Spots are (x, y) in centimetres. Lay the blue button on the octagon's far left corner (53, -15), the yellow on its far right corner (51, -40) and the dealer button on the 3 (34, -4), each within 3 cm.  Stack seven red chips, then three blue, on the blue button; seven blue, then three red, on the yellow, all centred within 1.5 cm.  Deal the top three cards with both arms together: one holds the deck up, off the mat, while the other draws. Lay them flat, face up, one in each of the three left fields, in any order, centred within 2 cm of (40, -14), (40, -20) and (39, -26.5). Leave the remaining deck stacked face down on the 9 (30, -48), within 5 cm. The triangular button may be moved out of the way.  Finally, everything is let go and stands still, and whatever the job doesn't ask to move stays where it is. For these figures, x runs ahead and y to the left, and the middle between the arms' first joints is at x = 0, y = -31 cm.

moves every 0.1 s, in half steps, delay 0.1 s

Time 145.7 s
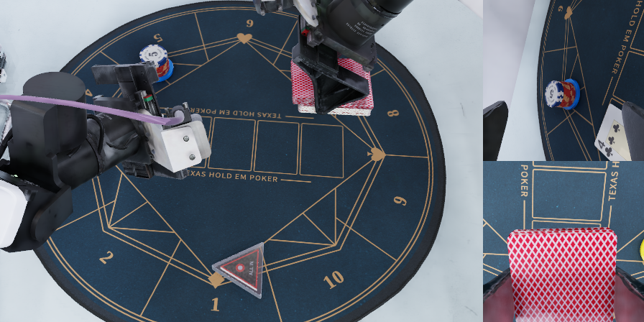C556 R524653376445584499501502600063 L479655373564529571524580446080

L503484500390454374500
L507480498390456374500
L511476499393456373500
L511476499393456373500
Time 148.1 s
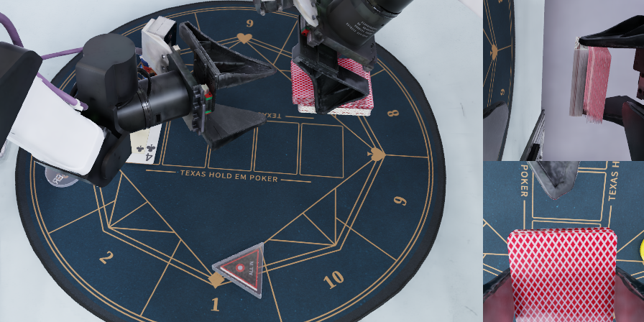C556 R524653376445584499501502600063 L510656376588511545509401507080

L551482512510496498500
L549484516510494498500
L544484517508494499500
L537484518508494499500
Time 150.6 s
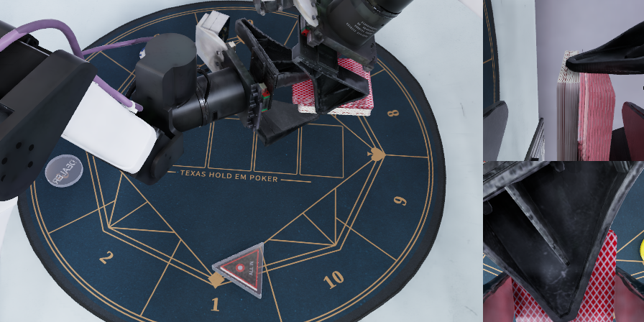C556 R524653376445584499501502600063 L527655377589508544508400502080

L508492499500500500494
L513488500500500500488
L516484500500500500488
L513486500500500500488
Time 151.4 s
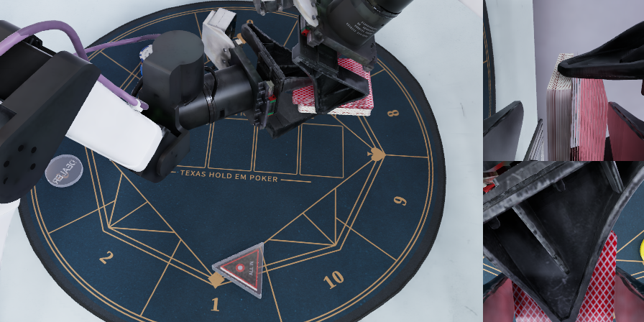C556 R524653376445584499501502600063 L529654377589508544508400502058

L498540499
L498542499
L497546497
L497546497492500503500
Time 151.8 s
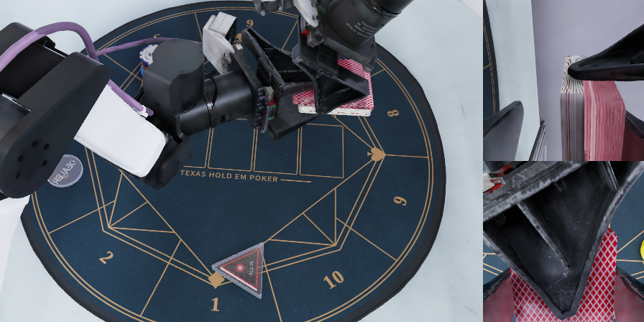C556 R524653376445584499501503600063 L529656377590504544505400498058

L495546496489500506500
L495546496485500508500
L495548496485500508500
L491548495485500508500
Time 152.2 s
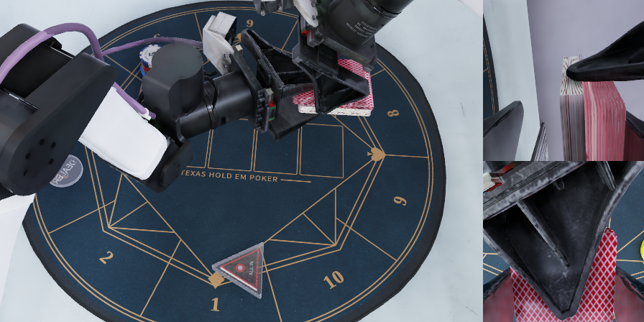C556 R524653376445584499501503600063 L529656377590501545504400496058

L488546495485500508500
L483546496485500508500
L477546496485500508500
L473546495485500508500
L468546494485500508500
L463546494484500510500
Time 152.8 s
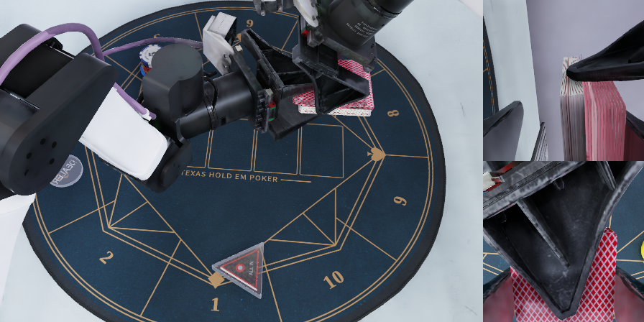C556 R524653376445584498501503600063 L529656377590501544503400495058

L459546496484500510500
R502500504 L457546498484498510500
R502500504 L453546499484498510500
R503500505 L453546499482496511500
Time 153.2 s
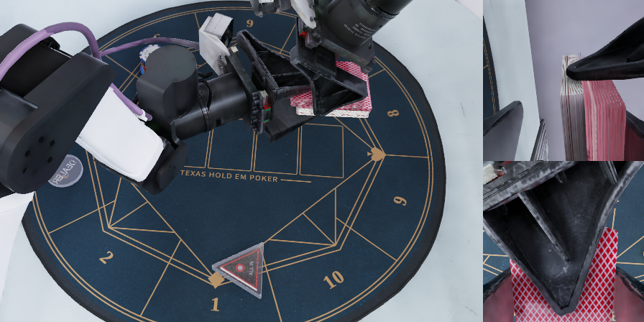C556 R524653375445584498501503600063 L528656377590500543502400495058

R505500507 L452546501482496511500
R505500507 L457546500482496511500
R506500508 L462546501482496511500
R505500507 L465546501482496511500
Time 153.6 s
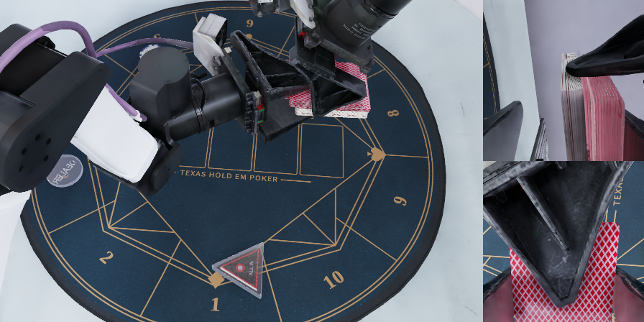C556 R523653375445583497500503600063 L526656377590499543502400494058

R505500507 L466546503481496513500
R505500507 L467546501481496513500
R505500507 L467546501481496513500
R505500507 L472542502482498511500
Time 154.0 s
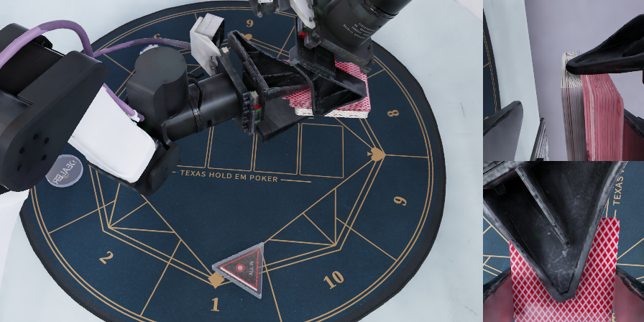C556 R523653375445583497500503600063 L525656377590499543502400494058

R505500507 L479542500485498511500
R505500504 L486542501485498511500
R505500504 L486542501485498511500
R505500504 L487542500487498510500
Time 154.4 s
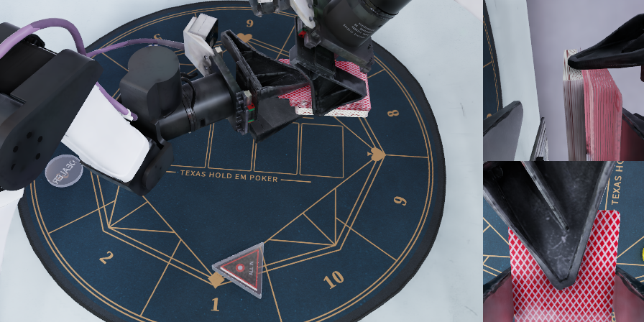C556 R523653375445583498500503600063 L523656377590500544502400495059

L487540500487498510500
L489540498487498510500
L489540498487498510500
L491540498487498510500
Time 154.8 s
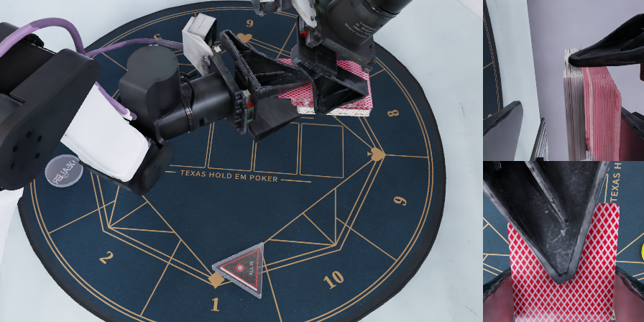C556 R524653376445584498501503600063 L523656377590500544503400495059

L491540498487500510500
L493540496487500510500
R496498499 L493540496487500510500
R496500499 L493540496487500510500
R496498499 L493540496487500510500
R496498499 L494540495487500510500
R496500499 L495540496487500510500
R496500499 L495540496487500510500
R496500499 L495540496487500510500
R496500499 L495540496487500510527
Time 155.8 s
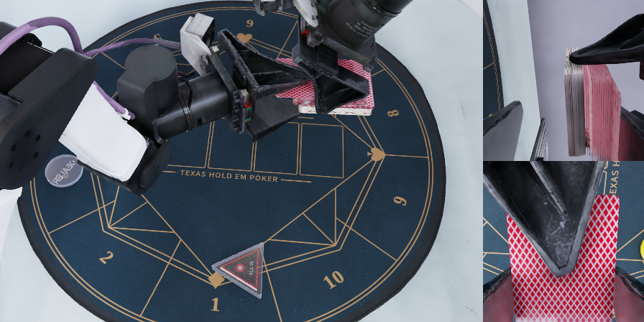C556 R524653376446584499501502600063 L522656377590500544503400495059

R496500499 L495540496487500510527
R497502497 L497536495488500508519
R498506496 L501520496495500506500
R497506495 L501518496
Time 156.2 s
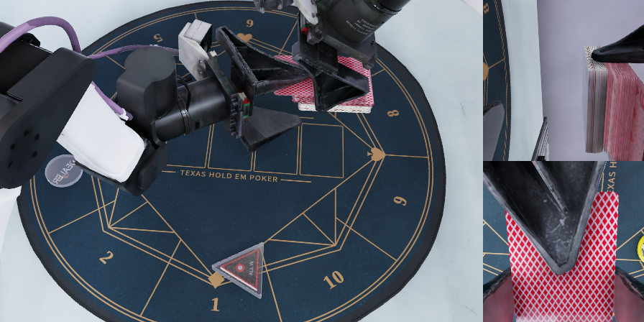C556 R524652376445584499501502600063 L521659377589504545505400500086

R497506495 L502516494
R498506496 L501516496
R498506496 L503494497502500501500
R498506496 L503472497504500498500
R498506496 L503472497
R498504496 L503474497
R498504496 L504474498507500498500
R498504496 L504474498507500498500
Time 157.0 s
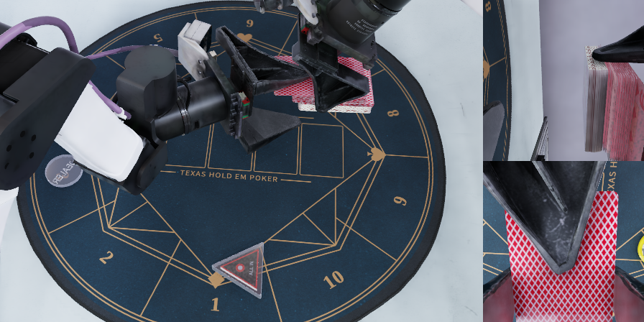C556 R524653376445584499501502600063 L521659377589506545506400501086

R498504496 L504472498508500497500
R497502497 L504472498508502497500
L506470500507502495500
L506472500507502495500
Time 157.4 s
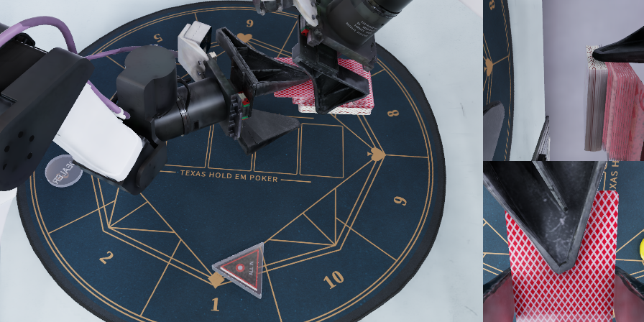C556 R524653376445584499501502600063 L521659377589507545507400502086

L504474501507500495500
L504474501508500494500
L504474501508500494500
L504474501508500494500
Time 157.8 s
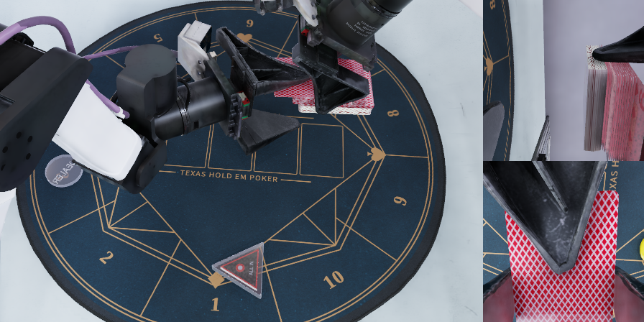C556 R524653376445584499501502600063 L521659377589508545508400502086

L503476503508500494500
L503476503507500495500
L502476504507500495500
L500478503507500495500
L500480503507500495500
L502482501505500497500
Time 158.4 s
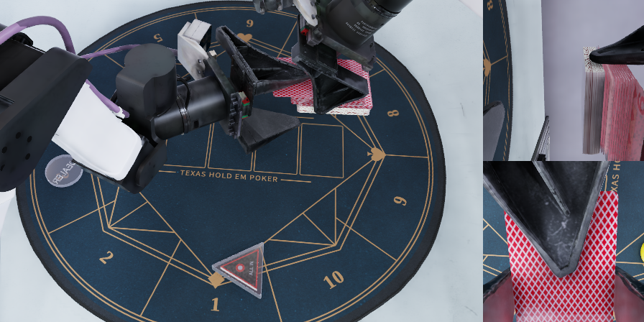C556 R524653376444583498501503600063 L521658377589507545507400501086

R504502501 L502486501
R504502501 L502490501
L500494503
hold
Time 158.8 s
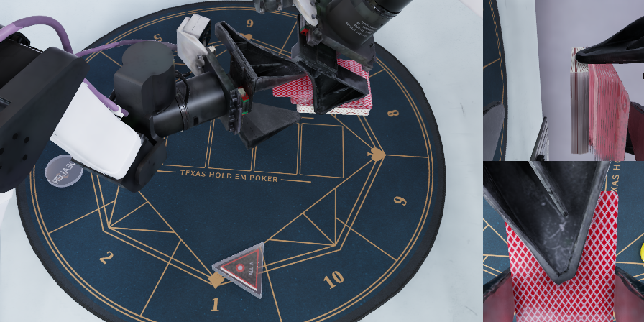C556 R524653376444583498501503600063 L521656377589505545506400499086

L502494501501500498500
L502488501
L490476502
L476466503501500496500
L469468502
L466484500494502498500
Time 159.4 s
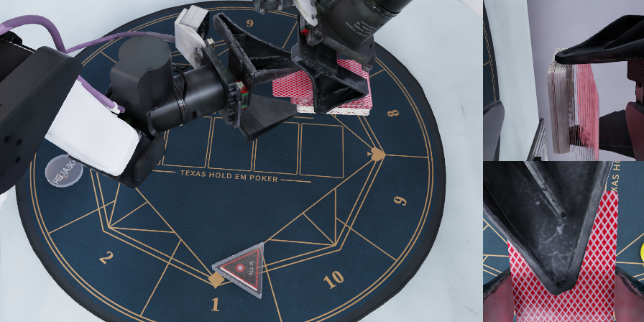C556 R524653376444583498501503600063 L520651378589501545504400495086

L470502495489502501500
L477512490486504501500
L482514487487506502500
L481512489487506502500
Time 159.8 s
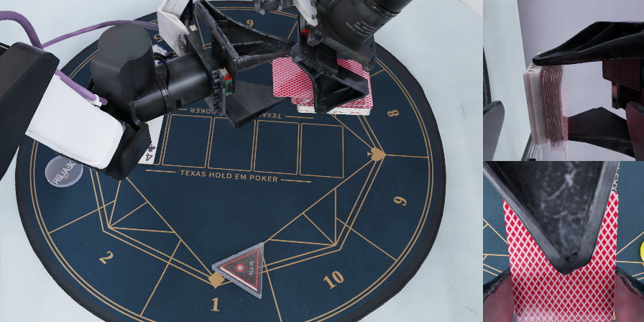C556 R524653376445583499501503600063 L516648379589499546502400494086

L479512490487504502500
L479514490486504501500
L485518490487504502500
L492520491487504502500
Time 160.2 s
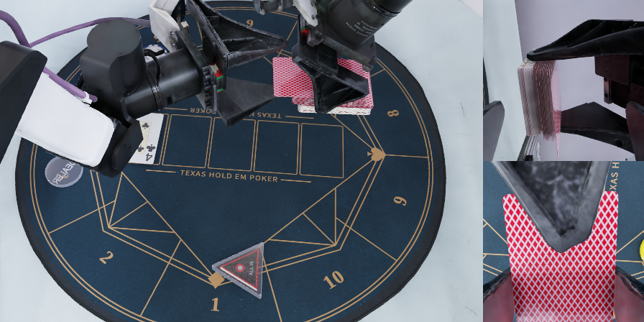C556 R524653376445584499501502600063 L514646379589499546502400495086

L495522490487504502500
L496522489487504502500
L495522490489504504500
L497522492489502504500
